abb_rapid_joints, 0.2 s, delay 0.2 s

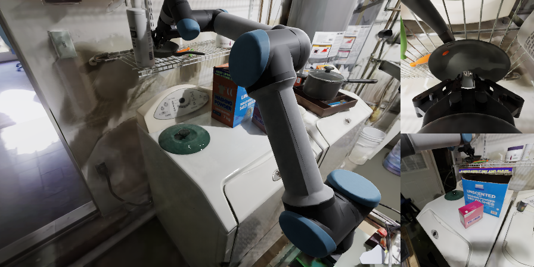R joints -186 -52 46 -128 -86 176, 907 59 371, 70 0 -72, 0 100 0, 23. Camera -19 522 557, 64 -50 -58, -61 -79 1
MoveAbsJ [-185.8,-51.8,45.8,-128.1,-86.2,175.8], vmax, fine, tool0;
g_MoveTo 23.1;

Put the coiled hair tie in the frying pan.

MoveAbsJ [-185.9,-51.4,45.9,-128.3,-86.0,176.0], vmax, fine, tool0;
g_MoveTo 49.8;
